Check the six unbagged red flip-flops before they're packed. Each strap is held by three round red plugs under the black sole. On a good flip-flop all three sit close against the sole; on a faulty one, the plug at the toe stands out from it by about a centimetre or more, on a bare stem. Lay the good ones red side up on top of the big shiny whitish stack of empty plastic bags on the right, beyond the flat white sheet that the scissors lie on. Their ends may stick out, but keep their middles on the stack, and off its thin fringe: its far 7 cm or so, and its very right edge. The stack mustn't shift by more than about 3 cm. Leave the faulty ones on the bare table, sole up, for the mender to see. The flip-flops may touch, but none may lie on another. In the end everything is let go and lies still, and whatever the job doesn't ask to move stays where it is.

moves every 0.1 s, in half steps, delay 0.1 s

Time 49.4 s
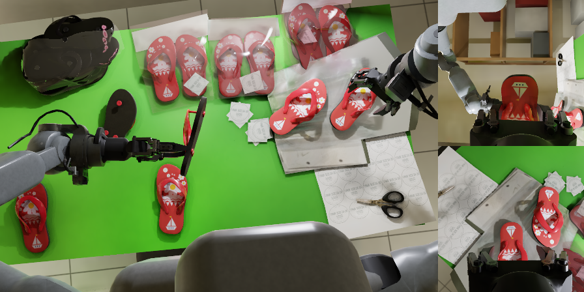C580 R581802326479598497424486564076e629666266 L485778296600497499503600498059e370711252

hold
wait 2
L522512499509504513490
L542524501518510525490
L554516501522512527490
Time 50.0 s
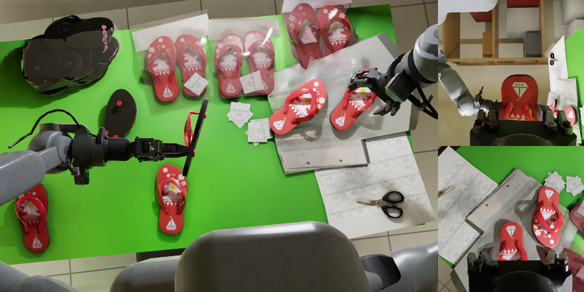C580 R581802326479598497424486564076e629666266 L488783296600508496492600504059e371710253

L554516501522510527490
L554518497522512527490
L554518497522512527490
L554518501522512527490
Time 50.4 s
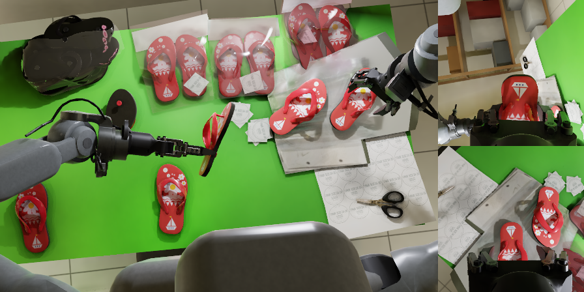C580 R581802326479598497424486564076e629666266 L499789296595531493471594521059e373708258

L554520499520512529490
L556518500522512529490
L556516498522512527490e528508540
L554518497522512527490e533512542
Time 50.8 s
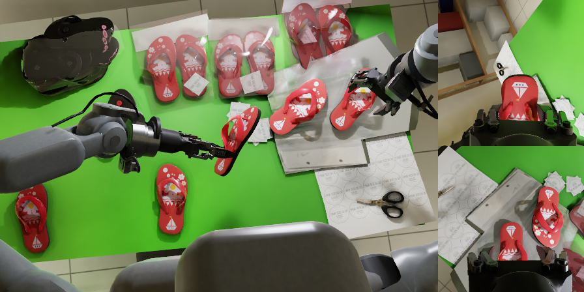C580 R581802326479598497424486564076e629666266 L509795297584553492453580537059e378708267

L554520495520512527490
L555520493520512527490
L554518499522512527490
L554520499522512529490
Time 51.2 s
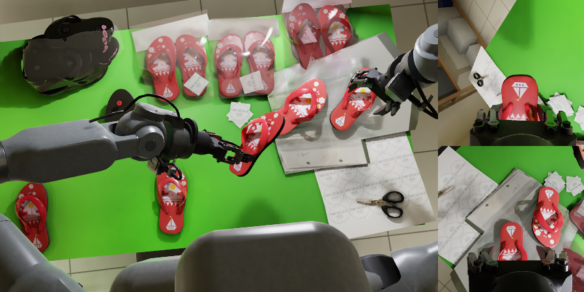C580 R581802326479598497424486564076e629666266 L519802297570571496441561552059e389710279

L554520499520510529490
L554520499520510527490e586516560
L552522499522512527490e595520554
L552526497520512529490
